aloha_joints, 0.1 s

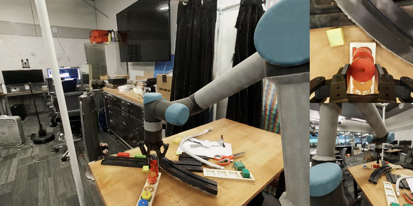R joints -180 -77 113 -126 -90 55, 512 139 96, 0 0 -100, -82 -58 0, 34. Camera 31 547 524, 73 -64 -25, -66 -75 -2
[-3.134, -1.345, 1.972, -2.197, -1.566, 0.964, 0.40]

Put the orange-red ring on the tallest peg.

[-3.136, -1.338, 1.980, -2.211, -1.565, 0.962, 0.00]
